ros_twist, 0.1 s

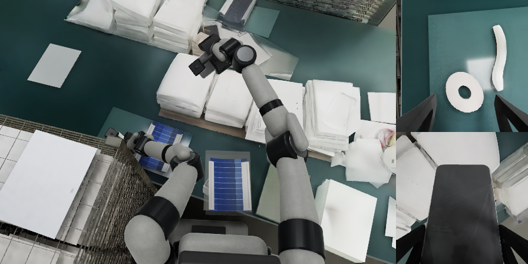R 663 35 374, 38 17 -91, 66 64 39, 76. L 425 411 51, 25 59 -77, 92 -40 0, 62. Camera 25 52 1212, 38 2 -92, 5 -100 0

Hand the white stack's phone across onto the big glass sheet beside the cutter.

right_twist: {linear: {x: 0.000, y: 0.000, z: 0.000}, angular: {x: 0.00, y: 0.00, z: 0.00}}
right_gripper: {position: 0.036}
left_twist: {linear: {x: 0.051, y: 0.033, z: 0.020}, angular: {x: 0.11, y: -0.23, z: -0.14}}
left_gripper: {position: 0.063}
